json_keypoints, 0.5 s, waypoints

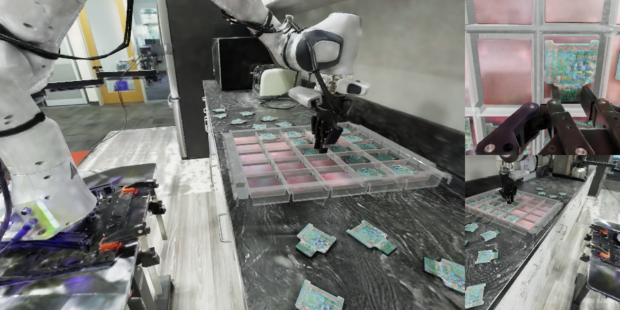R 712 27 25, -4 -1 -100, 8 100 -1, 29. Camera 334 -521 324, 17 88 -45, 98 -21 -3
{"arm": {"points": [716.9, 27.8, 145.0, 709.9, 2.6, 25.4, 714.0, 51.2, 24.8]}}

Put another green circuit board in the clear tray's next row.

{"arm": {"points": [715.9, 28.9, 145.4, 710.4, -3.9, 25.9, 715.8, 58.5, 25.0]}}
